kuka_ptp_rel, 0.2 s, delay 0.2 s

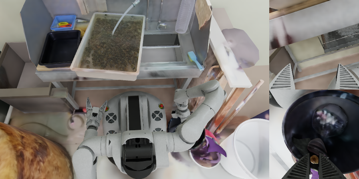R joints 17 -49 -156 -111 65 -59 21, 198 -430 366, -41 -30 -87, 87 -43 -26, 22. L joints 156 -2 -7 -168 14 25 -12, 364 261 647, 93 0 -36, -10 -96 -28, 119. Camera -128 17 1710, 47 -2 -88, -5 -100 0

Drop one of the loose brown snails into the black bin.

R: PTP_REL {A1 0.25, A2 -0.06, A3 -0.34, A4 -0.07, A5 -0.42, A6 0.29, A7 0.34}
R: GRIP(19.0)
